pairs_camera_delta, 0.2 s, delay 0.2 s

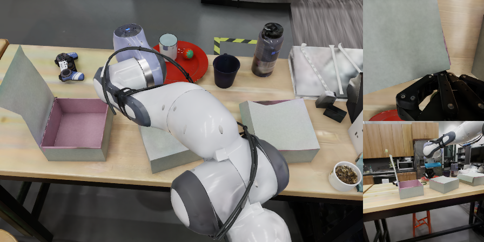R -139 -33 1093, -1 58 81, -100 -2 0, 0. Camera 941, 0 -58 -81

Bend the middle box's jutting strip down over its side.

position x=-10 y=+55 z=-56 rotation rx=-0.1 ry=+1.3 rz=+1.4 grip=+1
